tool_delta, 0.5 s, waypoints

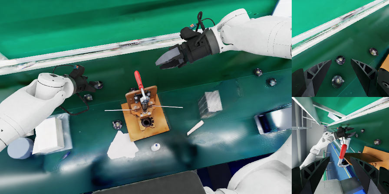R 53 558 321, -90 37 -25, 30 91 28, 57. L -246 784 379, 26 81 53, 90 -1 -43, 63. Camera 888, 0 93 36, 100 0 0

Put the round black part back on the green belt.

done
